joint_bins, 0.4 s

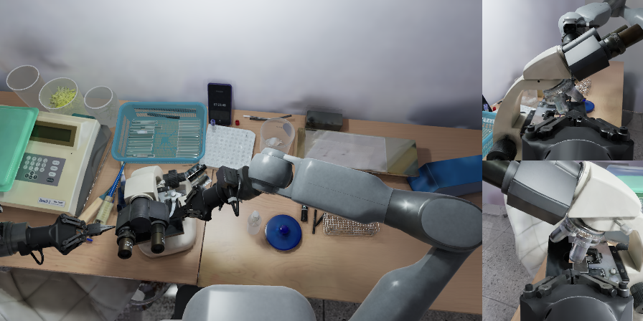R joints 61 56 -89 108 91 -13 -38, 336 153 195, -20 79 -58, 97 25 0, 0. L joints 134 -23 -112 -110 -69 10 80, 292 286 244, 25 -93 -25, -97 -26 0, 0. Camera 65 -24 1069, 45 0 -89, 2 -100 1

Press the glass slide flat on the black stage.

125 132 129 128 129 129 133 0 128 128 128 128 128 128 128 0
